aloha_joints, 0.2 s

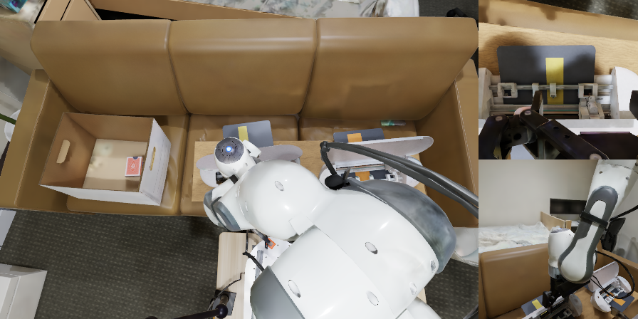R joints 38 13 0 -152 4 163 28, 327 243 321, -3 -2 -100, -11 99 -2, 88. Camera 155 203 1242, 26 4 -96, 0 -100 -4
[0.655, 0.235, 0.008, -2.655, 0.075, 2.853, 0.496, 1.00]

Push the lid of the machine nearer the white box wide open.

[0.555, 0.392, 0.022, -2.661, 0.081, 3.048, 0.386, 1.00]
